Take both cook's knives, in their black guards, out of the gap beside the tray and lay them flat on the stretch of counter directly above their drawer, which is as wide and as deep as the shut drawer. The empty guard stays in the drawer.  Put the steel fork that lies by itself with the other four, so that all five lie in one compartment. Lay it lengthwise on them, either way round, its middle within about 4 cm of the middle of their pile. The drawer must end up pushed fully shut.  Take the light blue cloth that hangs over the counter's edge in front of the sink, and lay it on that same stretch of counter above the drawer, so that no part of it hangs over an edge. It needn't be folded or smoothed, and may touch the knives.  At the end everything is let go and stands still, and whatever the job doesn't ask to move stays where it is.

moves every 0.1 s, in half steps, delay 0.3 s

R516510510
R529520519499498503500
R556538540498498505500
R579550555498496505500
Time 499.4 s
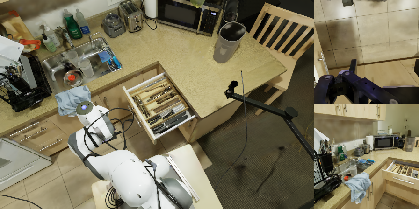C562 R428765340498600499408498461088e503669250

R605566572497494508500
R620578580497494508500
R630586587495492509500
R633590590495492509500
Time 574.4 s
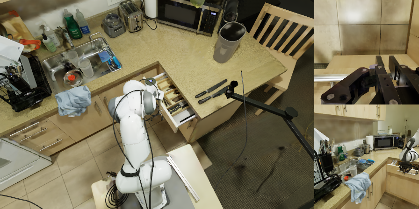C562 R494853433501600502450499587015e474703356

R611496562513498472500
R611494562516498468500
R615492565519500465500
R621490569521500461500
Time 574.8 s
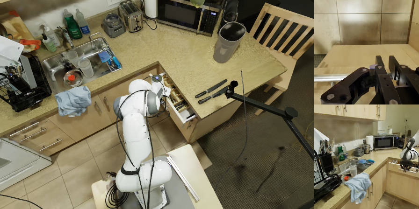C562 R507853440505600504450499587015e478707359

R624490570521500461500
R621488569521500461500
R618486566521500461500
R612484564521500461500
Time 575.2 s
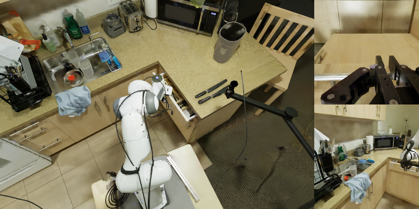C562 R514854445513599508449500586015e476711360

R606482560521500461500
R597480556520500464500
R580480548518500467500
R564480542514500473500
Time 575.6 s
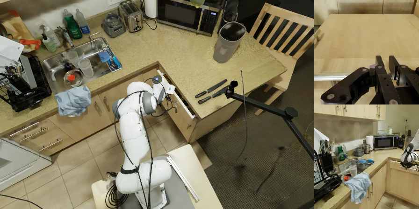C562 R526854451527595516449500586015e474718362

R544480537512500479500
R529482533510500484500
R518484529507500488500
R516484525507498488500
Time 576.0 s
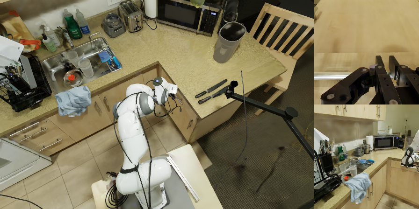C562 R537853455538590521450501586015e472724363

R516484525507498488500
R518486525507498488500
R516486524506500488500
R514486524506500490500
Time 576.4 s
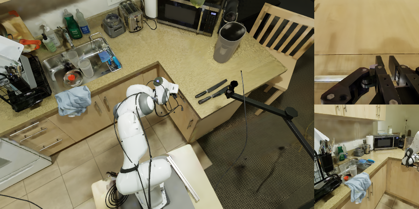C562 R539853457540589523450500587015e472726364

R510486522506500490500
R505486520505498491500
R503486516506498493500
R503484516506498493500
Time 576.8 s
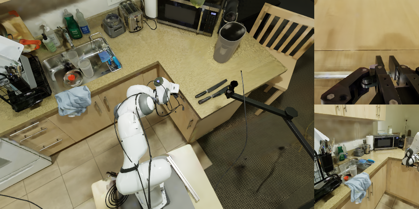C562 R541853458542588524450501587015e472728364

R502484514506498493500
R502484514506500493500
R502484514506500493500
R503484512504500494500
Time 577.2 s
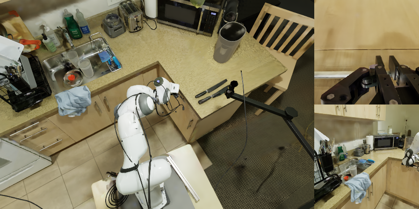C562 R541853459542588524450501586015e472728364

R505486511
R508488507
R509488505
R511490504
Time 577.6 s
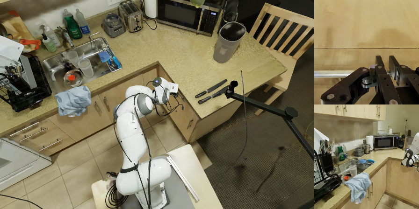C562 R540853460544586525450501586015e471729364

R511490504
R491480495
R473470486
R441454468
R412442449
R374434425497498504500
